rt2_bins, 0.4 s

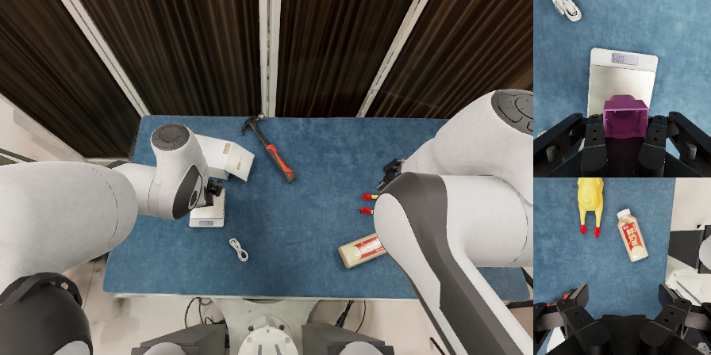R 335 -246 308, 1 2 -100, -100 1 -1, 85. L 448 174 74, 0 0 -100, -12 99 0, 1. Camera 164 3 856, 40 -1 -92, 0 -100 1

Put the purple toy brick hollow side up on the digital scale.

0 128 128 128 128 128 128 0 128 128 128 128 128 128 254
